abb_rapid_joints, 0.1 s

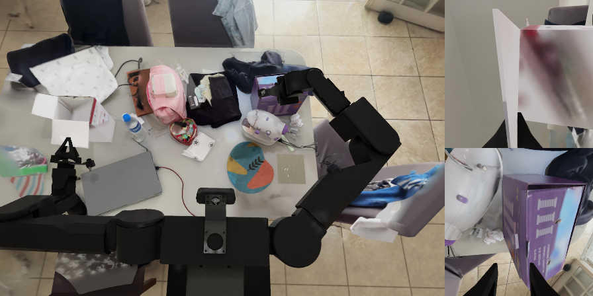R joints -94 43 89 -80 -64 60 67, 518 -234 292, 30 4 -95, 94 15 30, 30. L joints 22 -87 -86 84 6 75 7, 346 579 229, 98 -1 19, 19 2 -98, 4. Camera 2 -17 1172, 32 0 -95, 2 -100 0
T_ROB_R: MoveAbsJ [-93.8,43.2,88.9,-80.4,-63.7,59.6,67.5], vmax, fine, tool0;
T_ROB_R: g_MoveTo 29.6;
T_ROB_L: MoveAbsJ [22.0,-86.7,-86.2,83.6,5.6,75.1,6.6], vmax, fine, tool0;
T_ROB_L: g_MoveTo 4.2;

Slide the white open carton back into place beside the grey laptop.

T_ROB_R: g_MoveTo 30.0;
T_ROB_L: MoveAbsJ [20.6,-88.1,-87.3,84.8,6.9,76.9,9.0], vmax, fine, tool0;
T_ROB_L: g_MoveTo 1.2;
